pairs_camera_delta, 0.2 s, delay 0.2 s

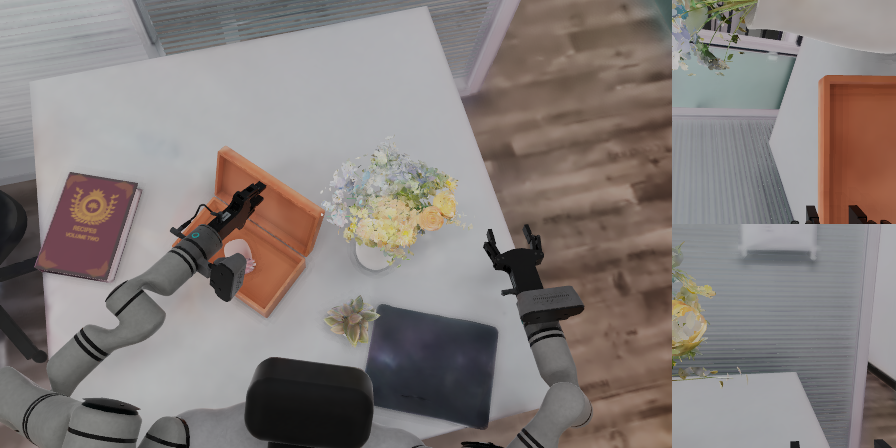R 322 22 1090, -13 -81 57, 99 -12 4, 64. L -152 -56 1121, 52 -58 63, -23 61 76, 31. Camera 1234, 2 -35 -94

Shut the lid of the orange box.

L: position x=+14 y=-16 z=+20 rotation rx=+0.1 ry=-0.1 rz=+0.2 grip=-10
